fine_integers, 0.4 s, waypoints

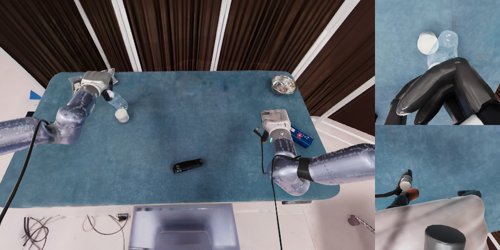R 439 -319 130, 7 -1 -100, 97 -21 7, 73, tips 1 82 133, -7 142 150, -15 76 83, -32 81 78, -49 78 72. L 591 293 178, 13 -19 -97, 99 7 12, 31, tips 6 92 119, 25 121 143, 24 81 83, 41 86 74, 58 82 68. Camera 146 -1 725, 48 -2 -88, -3 -100 1
43933,-31885,13030,24105,19372,767,7275,59,8218,13297,-690,14226,15022,-1488,7583,8303,-3192,8101,7773,-4874,7824,7213,59071,29287,17754,19997,21205,-740,3082,578,9218,11890,2474,12090,14276,2440,8119,8304,4061,8598,7391,5817,8191,6796

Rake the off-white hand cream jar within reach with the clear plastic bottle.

43911,-31964,13066,24117,19359,754,7883,61,8275,13245,-699,14181,15024,-1488,7583,8302,-3192,8101,7773,-4872,7824,7210,58476,29502,17954,19992,21221,-853,0,582,9205,11912,2474,12084,14274,2440,8119,8304,4061,8598,7391,5817,8191,6796
